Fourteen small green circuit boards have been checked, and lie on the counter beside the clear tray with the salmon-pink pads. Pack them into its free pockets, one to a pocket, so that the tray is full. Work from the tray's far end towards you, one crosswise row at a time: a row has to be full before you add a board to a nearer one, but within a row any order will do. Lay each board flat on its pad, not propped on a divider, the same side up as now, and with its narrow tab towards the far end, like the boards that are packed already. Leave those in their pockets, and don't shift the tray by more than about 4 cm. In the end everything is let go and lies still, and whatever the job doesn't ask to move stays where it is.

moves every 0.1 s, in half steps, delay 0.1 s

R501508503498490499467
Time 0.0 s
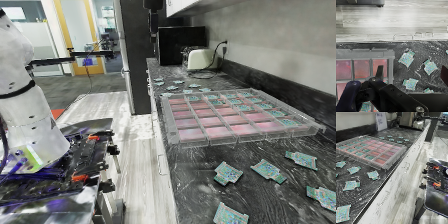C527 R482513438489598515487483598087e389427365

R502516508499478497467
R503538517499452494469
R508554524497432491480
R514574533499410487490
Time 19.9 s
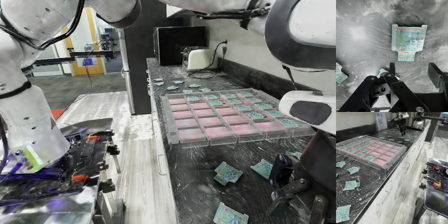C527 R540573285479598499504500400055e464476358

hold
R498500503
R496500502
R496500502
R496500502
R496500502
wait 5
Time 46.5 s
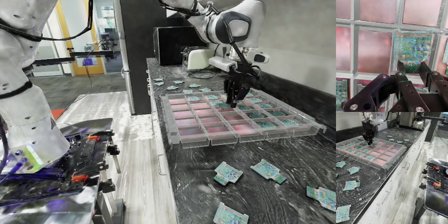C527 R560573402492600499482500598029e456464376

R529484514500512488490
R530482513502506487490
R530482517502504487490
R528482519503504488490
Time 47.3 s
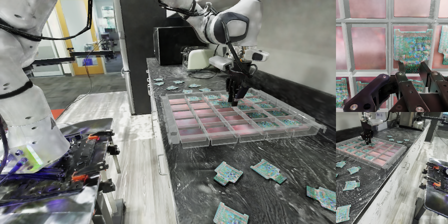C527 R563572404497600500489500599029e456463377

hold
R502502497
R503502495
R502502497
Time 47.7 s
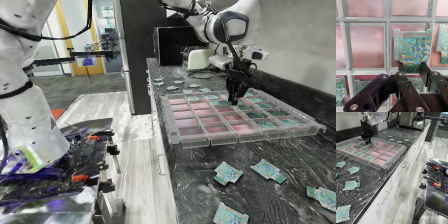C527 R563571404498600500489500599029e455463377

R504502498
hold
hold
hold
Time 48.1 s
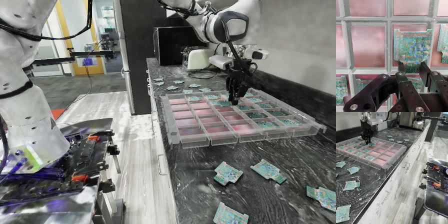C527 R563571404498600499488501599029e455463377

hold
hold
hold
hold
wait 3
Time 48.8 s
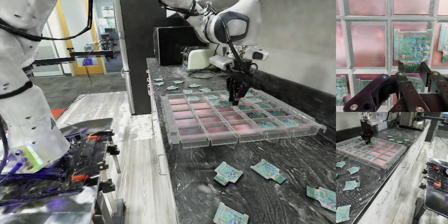C527 R564572404498600499489500599029e456463377

hold
hold
hold
R497516501
R496536502498500499490
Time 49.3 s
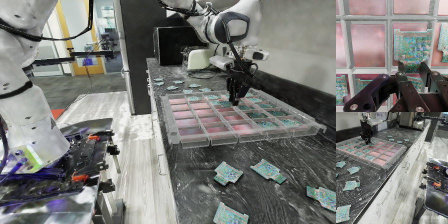C527 R564572404498600499489500599029e456464377

R496542502
R499544502
R501530503
R502516501
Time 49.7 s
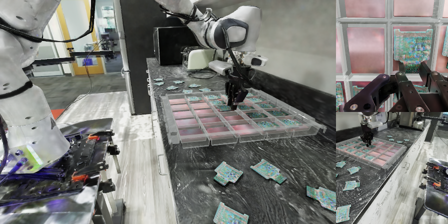C527 R563577404496600499488501599029e457466378

R503506502
hold
hold
hold
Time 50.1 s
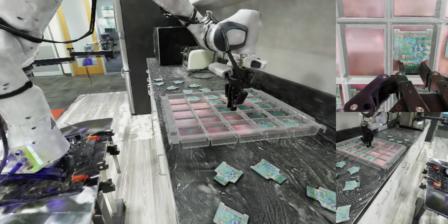C527 R563578404496600499488501599029e458466378

hold
hold
R494500498498500499514
R494498498499500502507
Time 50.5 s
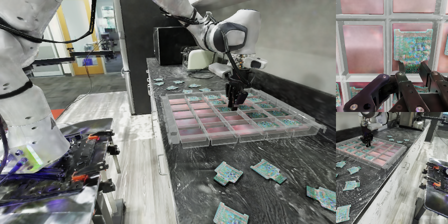C527 R564579404498600499488501599029e458466378

R494496498499500502507
R494496498
R493474496
R490452493
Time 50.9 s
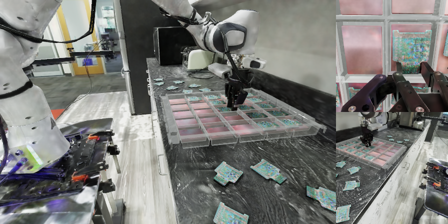C527 R563579405498600499488501599036e457466378

R493436496
R495430497
R490442512501510503519
R490458527501518503519
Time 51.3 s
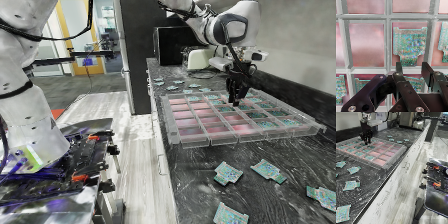C527 R564571405499600499489501599037e455463378

R484476564502536501517
R480488592502550501507
R477494626503568499500
R479496649504580498500
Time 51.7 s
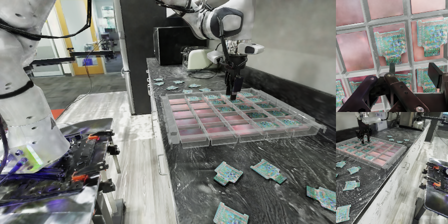C527 R562568413500600499508501600055e453462381

R483496661503586495500
R490498664503590492500
R497506665503592492500
R499514665503592492500
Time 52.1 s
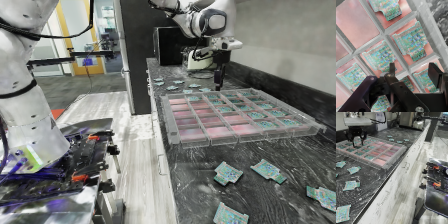C527 R556566437503600498550500587055e450463392

R503528653502584494500
R504536639499578497500
R508546608500560500500
R510550583502546501500
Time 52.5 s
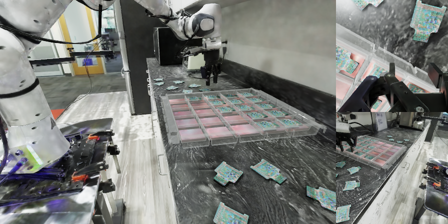C527 R554568459507600496581497558055e449470403

R513540549501528503500
R513526528502516504500
R511512517502506504500
R507506512503502507500
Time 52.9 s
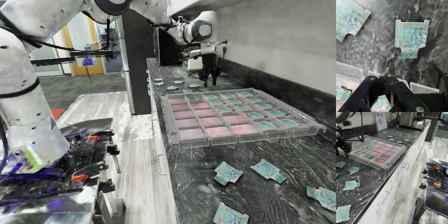C527 R555573466509599494589495545055e450479408

R502504511503502507500
R500506512503500507500
R502504511
R505500511
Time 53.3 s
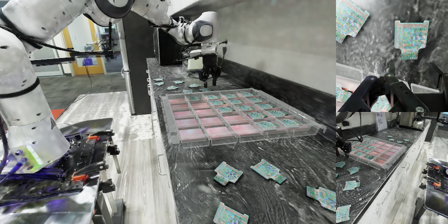C527 R555574466506600494590497544055e451481408

R507494507
R505492503
R502494501
hold
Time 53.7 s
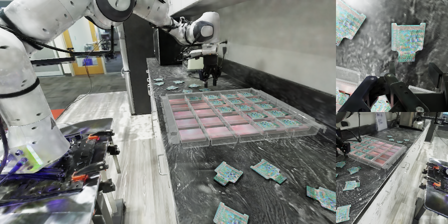C527 R556574467506600495590497543055e451483408

hold
hold
hold
hold
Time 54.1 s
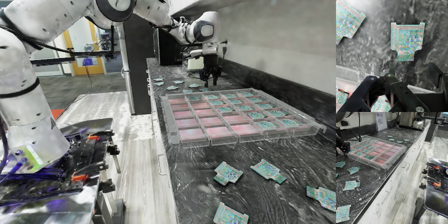C527 R556574467506600495590497544055e452483408

hold
hold
hold
hold
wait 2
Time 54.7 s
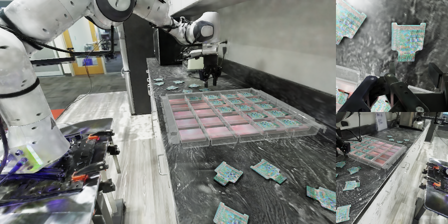C527 R555574467506600495589497545055e451483408

hold
R500496500
R500496500
R501516503
R501536503
R502544504
R505548503
R508538503
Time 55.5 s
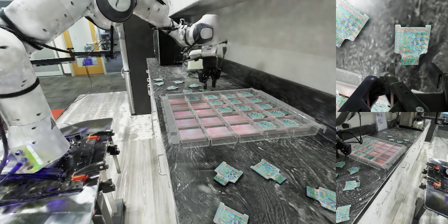C527 R554578467505600495589498545055e452484409

R508528503
R508518503
R507512504
R507510504
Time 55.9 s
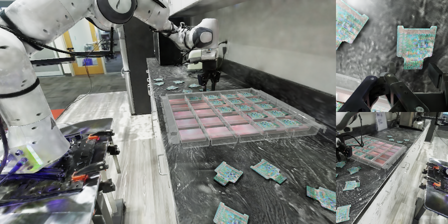C527 R554580466505600494589498545055e452485409

R507510504
R507510504
R507510504
R505508503
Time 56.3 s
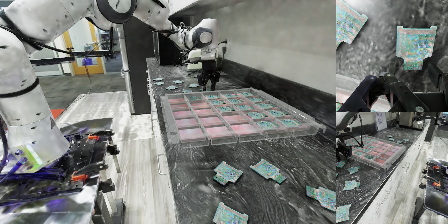C527 R554581467505600495589498545055e452485409

R505508503
R503506502500502500460
R503504502500502500460
R503500502500502500460
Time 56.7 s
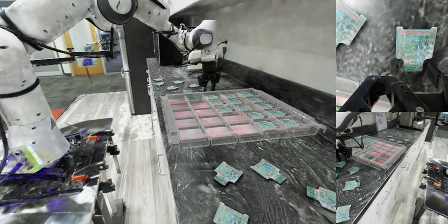C527 R554582467505600495589497545048e452485409

R504500501500502500460
R503502499500502500467
R503502499500502500471
R503472499500502500471
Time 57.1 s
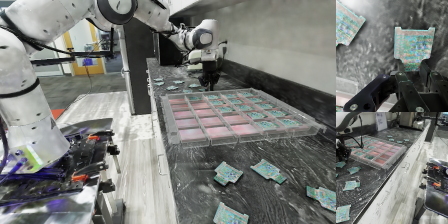C527 R555581467505600496589497545029e452485409

R503444499498500499471
R501422498
R496410495
R495420475496494502490
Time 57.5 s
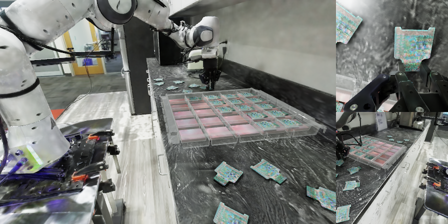C527 R556577468507600496589496545029e452484408

R494434458496488502490
R499456418496470502490
R499472382495454504490
R503480346495440504490
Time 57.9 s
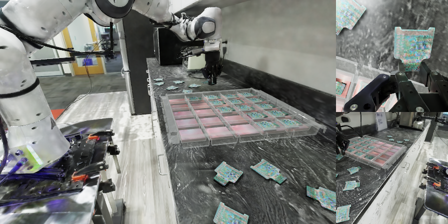C527 R558570464507600497586495551029e452480406

R500482325494428501490
R494480319496422502490
R487478319496418502490
R482476323497416501490
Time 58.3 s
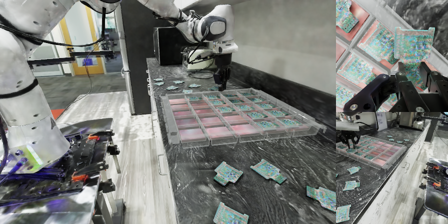C527 R565570436507600498562497579029e453470394

R483476326497416501490
R483480329497416501490
R487482331496416499490
R490490345497420498490
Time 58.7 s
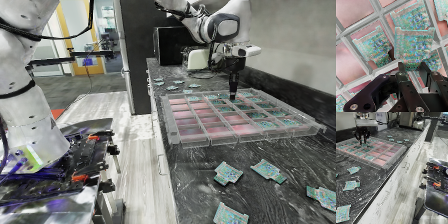C527 R567570408507600501526497596029e454463382

R490498359497426498490
R487506396497440498490
R486510426497454498490
R484502463497470498490
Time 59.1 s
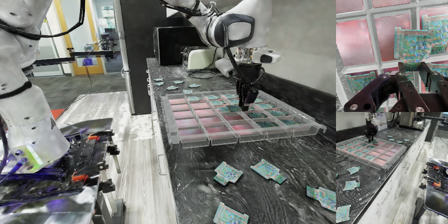C527 R569572390507600503500497600029e455461373

R484494487497480498490
R486488500495486497490
R486486503495490497490
R487486498495492497490
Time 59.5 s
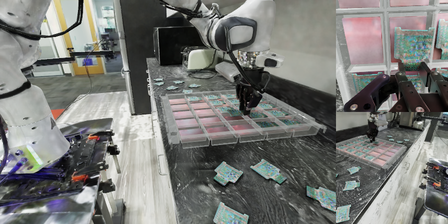C527 R568573388507600504492497600029e455460371

R486486496495492497490
R487486494497494498490
R488486497
R491490496
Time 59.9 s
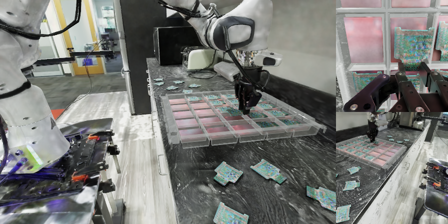C527 R568572387508600502489498599029e454459371

R494496498
hold
R502504501
R504504501
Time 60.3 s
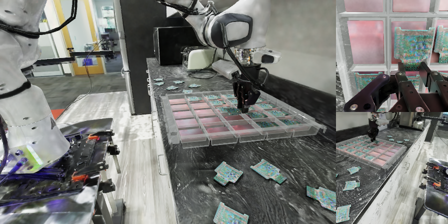C527 R566571387508600502489499599029e453458370

R506502502
R506502502
R506502502
R506502502
R506502502
R506502502
R504520501502498501490
R503536499502498504490
R503544499
R503546499
R507532500
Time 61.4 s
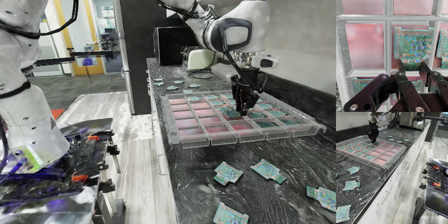C527 R565575387506600502488499599029e454459370

R507518500
R509506501
R508502503
R506502502
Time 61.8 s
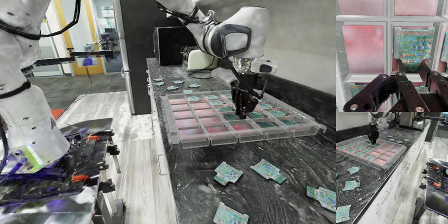C527 R565578387506600502488499599029e455461370

R504504501
R504504501
R503504502
R501502503502500501514
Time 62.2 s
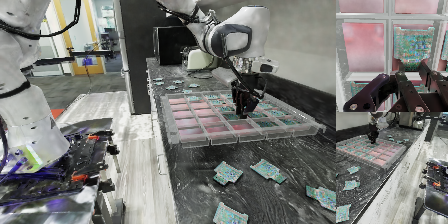C527 R566578386506600502488498599029e455461370

R499500504502500501507
R498498503500500500507
hold
R494476498
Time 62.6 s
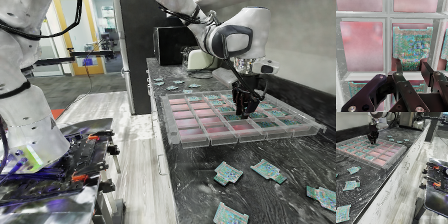C527 R566578387506600503488498599036e455461370

R491456496
R492440497
R494430498
R494436487499490502519
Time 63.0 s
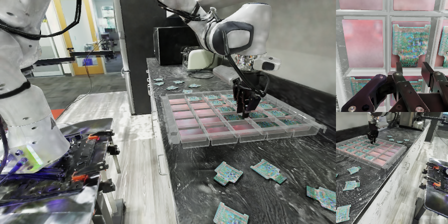C527 R567573387507600503487498599036e455460370

R490450475498480503519
R489470445498458503517
R488484423498438503507
R492490396498418503500
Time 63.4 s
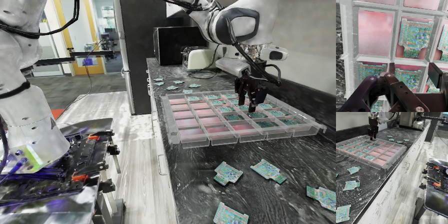C527 R568568383507600504474498597055e453458368

R493490380498402503500
R495490372496394502500
R500490373494390501500
R502494377493388500500
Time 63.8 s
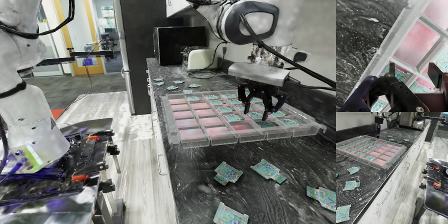C527 R568568365504600507432498573055e454458358

R505500379493386500500
R509504381493386500500
R510504380494386501500
R511504378496386499500
